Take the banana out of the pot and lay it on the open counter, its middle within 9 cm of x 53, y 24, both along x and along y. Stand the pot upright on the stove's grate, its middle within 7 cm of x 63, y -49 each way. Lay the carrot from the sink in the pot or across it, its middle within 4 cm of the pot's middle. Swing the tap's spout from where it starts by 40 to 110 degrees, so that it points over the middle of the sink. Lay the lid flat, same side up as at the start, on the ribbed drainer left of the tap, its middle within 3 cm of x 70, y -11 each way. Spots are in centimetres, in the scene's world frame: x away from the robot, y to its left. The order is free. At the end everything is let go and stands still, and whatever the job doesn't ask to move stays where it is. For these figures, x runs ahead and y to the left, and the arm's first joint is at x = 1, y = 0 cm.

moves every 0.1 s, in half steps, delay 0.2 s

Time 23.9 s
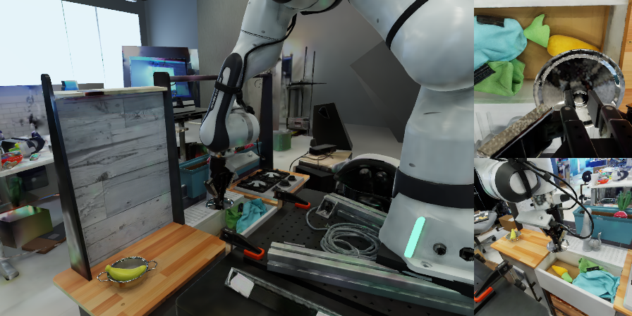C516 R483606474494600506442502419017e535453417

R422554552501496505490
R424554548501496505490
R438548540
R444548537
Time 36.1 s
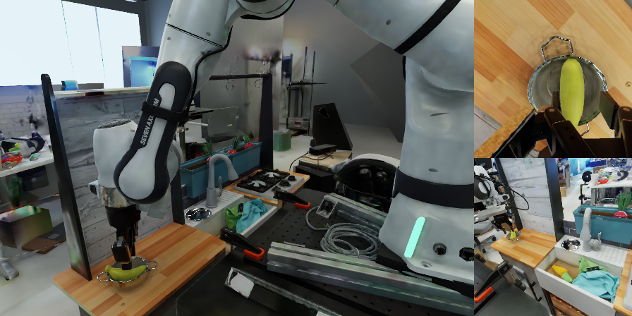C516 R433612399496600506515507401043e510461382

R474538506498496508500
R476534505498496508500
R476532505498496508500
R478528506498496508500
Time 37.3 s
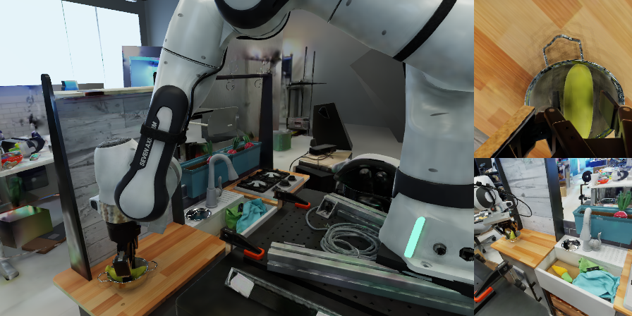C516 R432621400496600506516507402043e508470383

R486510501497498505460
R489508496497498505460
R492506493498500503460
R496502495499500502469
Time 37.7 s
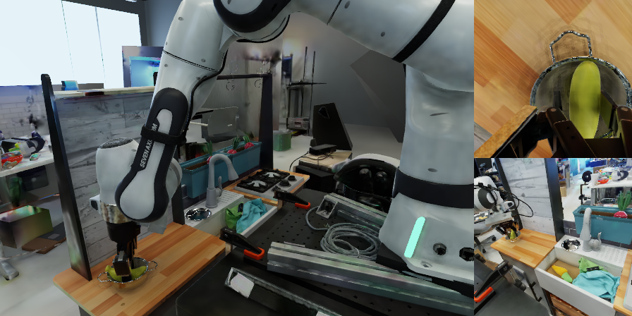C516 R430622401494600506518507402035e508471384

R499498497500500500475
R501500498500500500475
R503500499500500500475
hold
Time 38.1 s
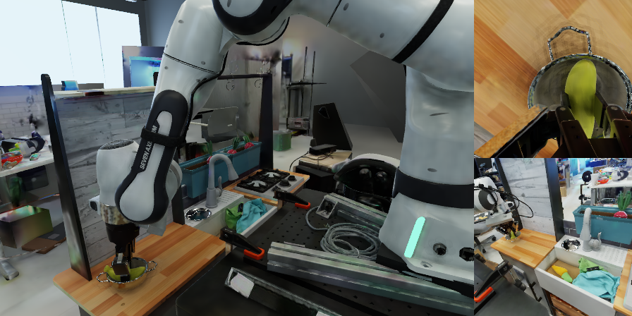C516 R429623400493600505518506402025e508472384

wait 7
R504472498
R506446497
R516406479
R526372462499498497490
R540390438499494497490
R554422418500490496490
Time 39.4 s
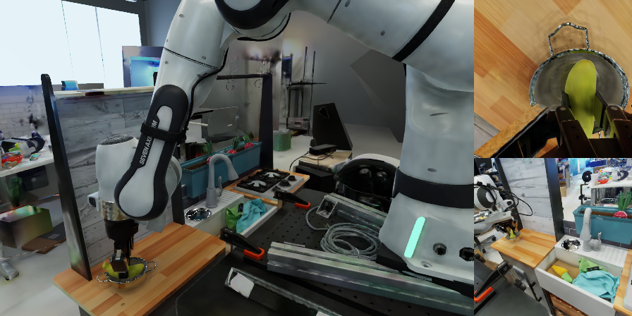C516 R428618399491599505518507402025e508468383

R562456411501490494490
R562490411503488495490
R556508419504490498490
R542506448504494498490
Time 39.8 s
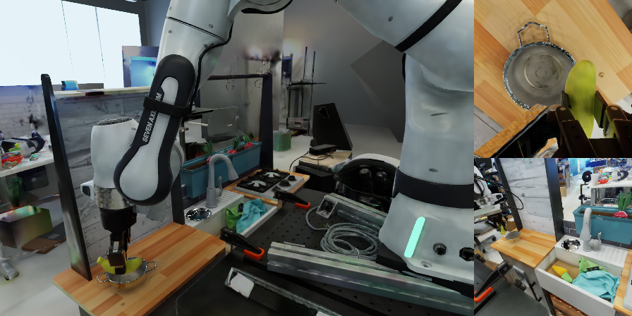C516 R433609388492600503524505403025e511458379

R528518472505494499490
R516524493505496499490
R508532502504496500490
R504536505
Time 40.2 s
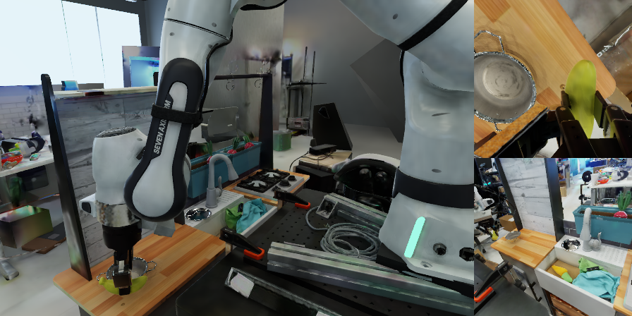C516 R439612377493600502530504405025e511457375

R499536506504498500490
R495530509504498500490
R490524510506496501490
R487520511506496501490
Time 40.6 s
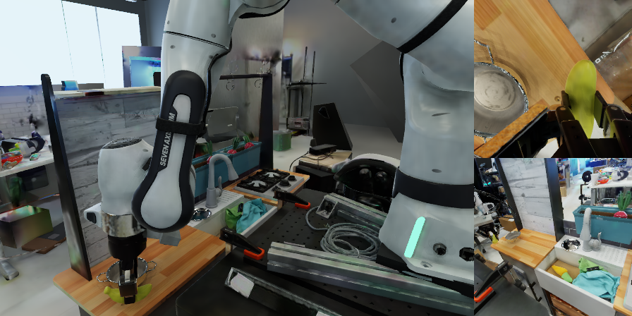C516 R441618377493600502531504405025e509460375

R487514511506498501490
R488514509506498501490
R488516509504496500490
R488514509504496500490
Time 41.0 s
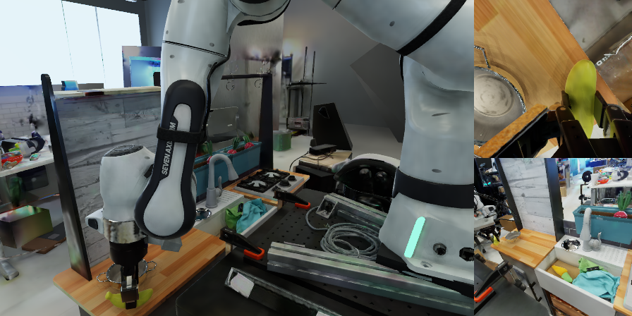C516 R441621377493600502532504405025e508463375

R488510509
R488506509
R488502509
R491500508
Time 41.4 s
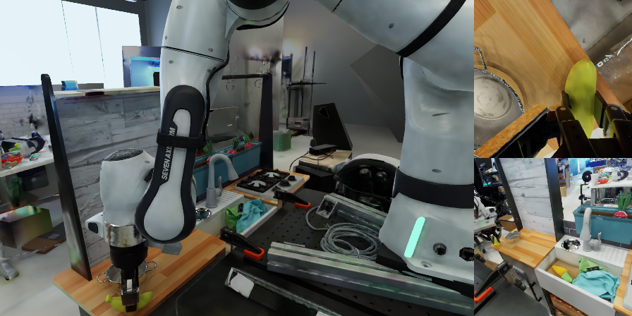C516 R441623377493600502533504406024e508465375

R493500508
R497500505
R499500502503502499521
R500500500503502499521
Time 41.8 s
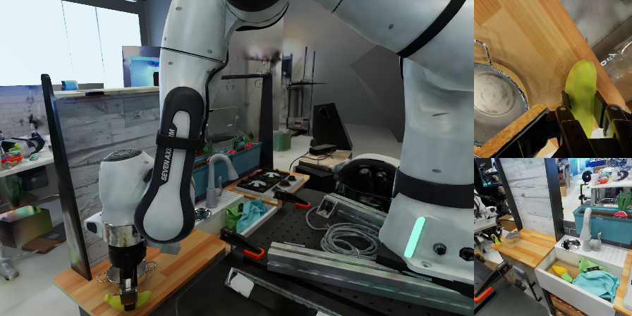C516 R439623378492600503534505406024e508465375

R501500498501502498521
R501500498501502498515
R503500499500502500507
hold
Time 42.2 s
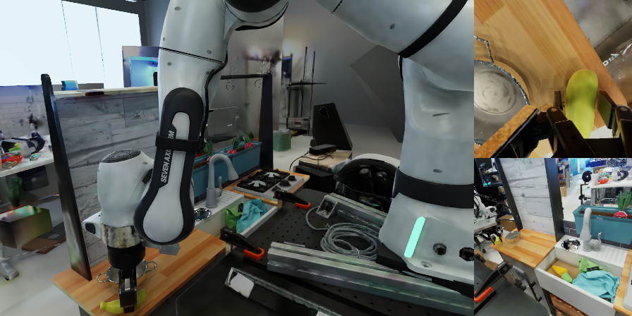C516 R439623378492600504534506406042e507466374

hold
hold
hold
hold
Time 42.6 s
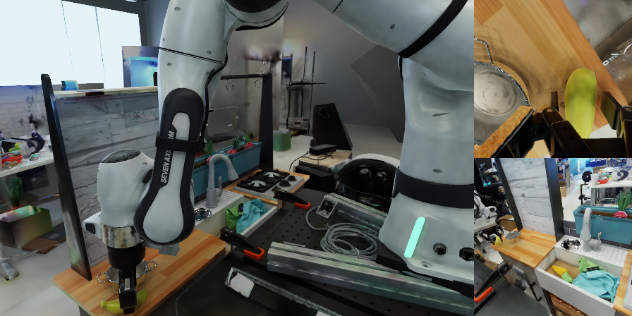C516 R439623378492600504534507406046e507466374

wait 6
R502486501502508501500
R502472501503516502500
R500446500505530503500
R501422498507540504500
R500408500509546505500
R503404499510550503500
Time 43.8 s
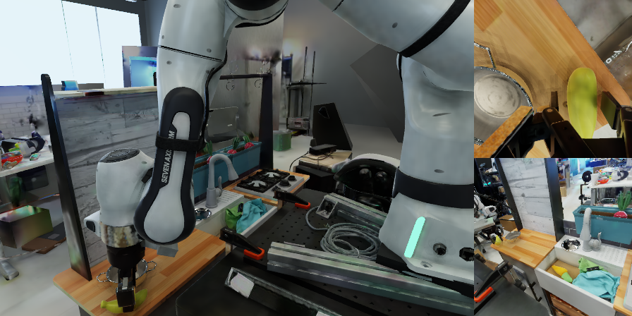C516 R439621379491599507525509404046e508464371

R498418508510552503484
R491432516510554503484
R480458523508550502487
R475476527506544501500
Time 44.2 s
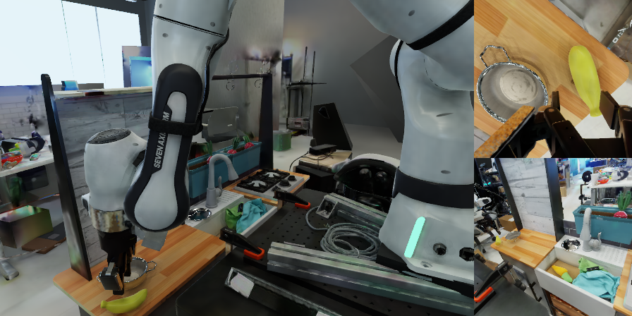C516 R436610379490598515501515401039e510457362

R474490525504534500500
R471498523503528499500
R471508518503524499500
R471512514503520499500
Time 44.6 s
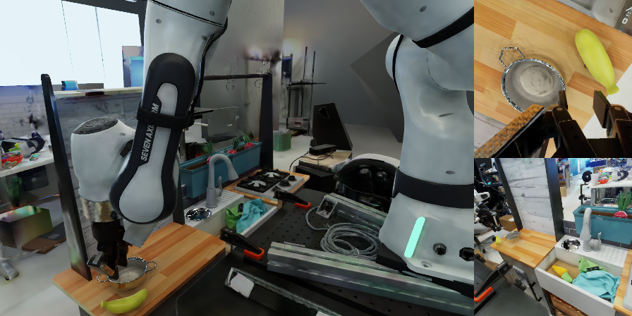C516 R433605383491597520480518404030e511455357

R476514509501516498500
R477514508501516498500
R477512508501514498500
R477510508501514498500
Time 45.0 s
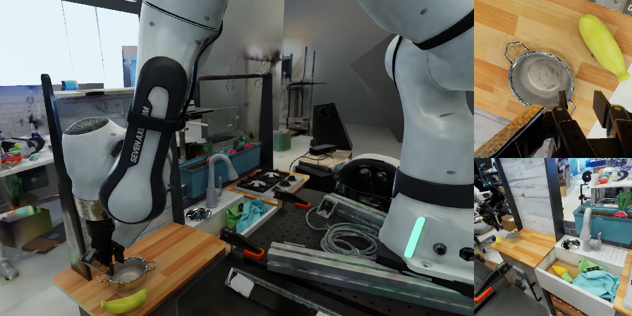C516 R430605386492597523471520406030e510457356

R481510505501512498500
R484510504501512498500
R488508500499508497500
R492508498499506497500
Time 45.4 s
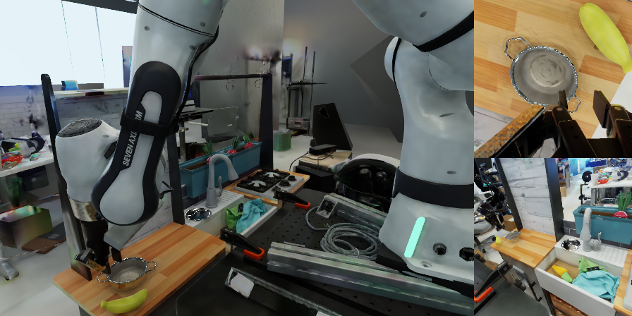C516 R428605388493597525466521408030e509459356

R493508496
R495506497
R496506495
R495506497
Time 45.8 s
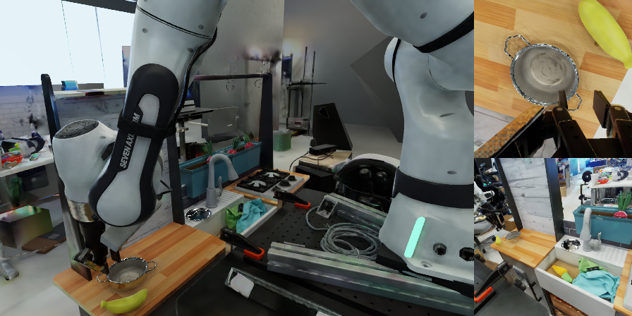C516 R427606388493597525464521409030e509460355

R497504498
hold
hold
hold
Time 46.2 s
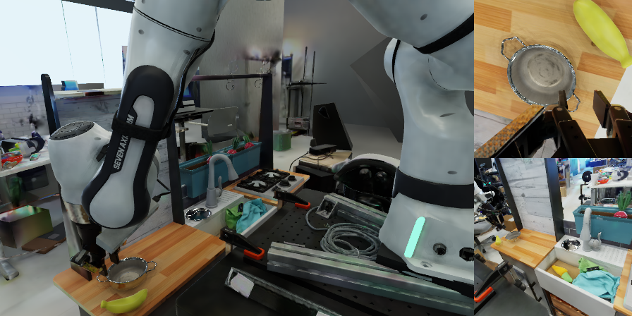C516 R426606387495597525462521410030e509461355

hold
hold
hold
hold
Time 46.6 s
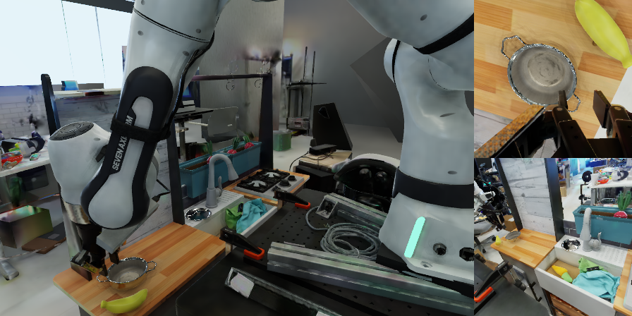C516 R426607388495597525463521410030e508462354

R502518504
R502538508
R500536507
R497544510
R491544511
R489540512
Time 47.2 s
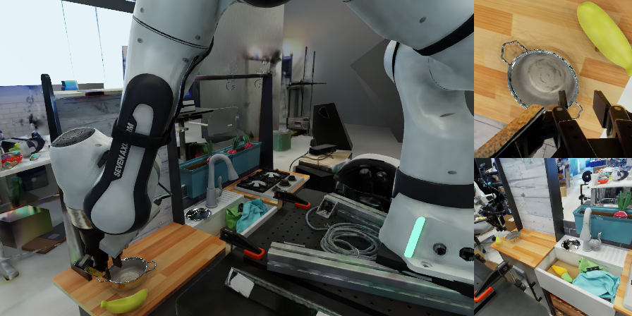C516 R427610388496597525463522410030e508464354

R487538511
R486534508497500505500
R485530505496500507500
R485528503496500507500
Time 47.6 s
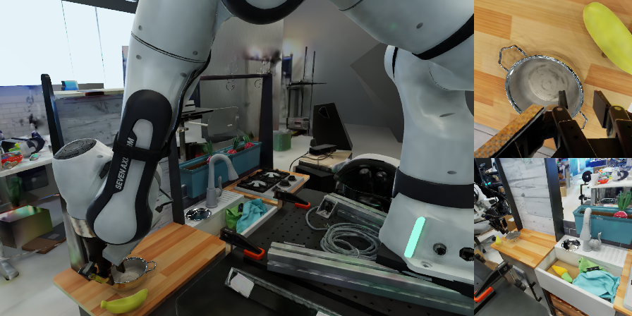C516 R428615390498597526463523410030e506468355

R486524501496498507500
R487524499496498507500
R487526499496500507500
R487520499494500506500
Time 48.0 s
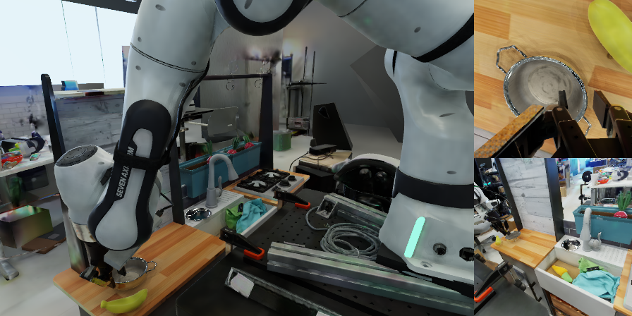C516 R428618391497596526463524410030e506471355

R488516497494500506500
R488512497494500506500
R489508496494500506500
R490508494494500506500
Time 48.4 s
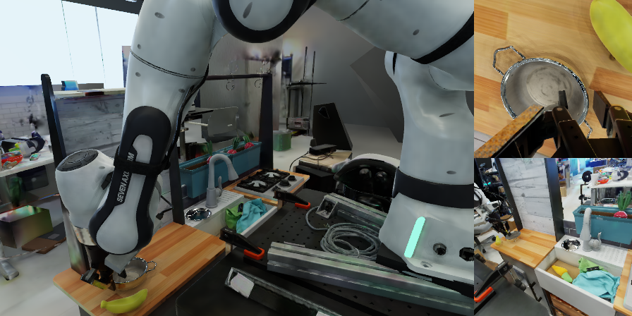C516 R427620391497596526464524410030e505473356

R490508494494500506500
R493506496497500505500
R496504500498500503470
R498502499499498502470
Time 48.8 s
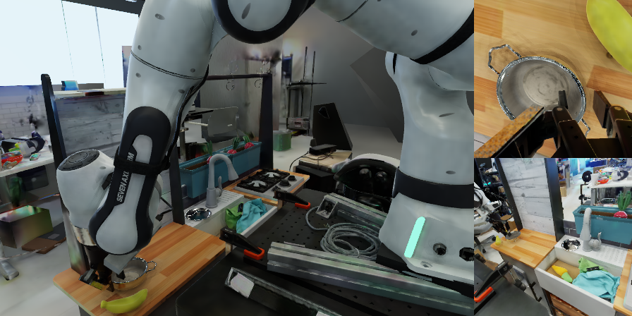C516 R427620391496597525463522410030e505473357

R498500499500498500472
R498500499500500500481
R500498500502500501490
R500500500502500501493
